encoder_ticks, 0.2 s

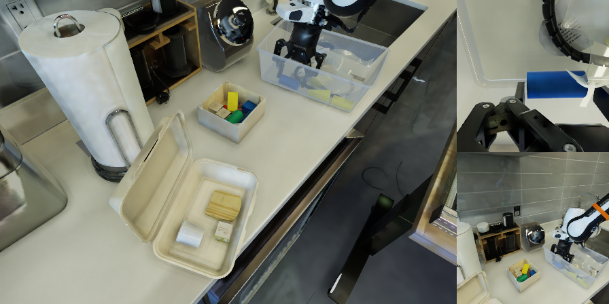R joints -23 28 29 -126 1 151 -92, 550 104 30, -2 24 -97, -100 -8 0, 75. Camera 284 728 555, 38 -46 -80, -78 -63 0
1784,2366,2381,619,2056,3763,996,75

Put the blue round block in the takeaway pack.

1799,2385,2362,632,2030,3769,999,74
